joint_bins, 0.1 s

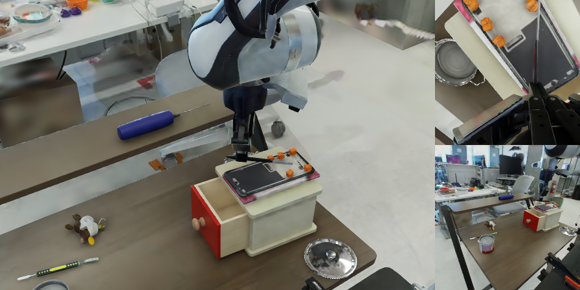R joints -29 32 15 -111 -13 142 -55, 607 -144 171, 1 0 -100, -78 63 0, 3. Camera 23 259 732, 68 -41 -60, -51 -86 0

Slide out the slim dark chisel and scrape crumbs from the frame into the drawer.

124 127 131 127 126 128 113 0
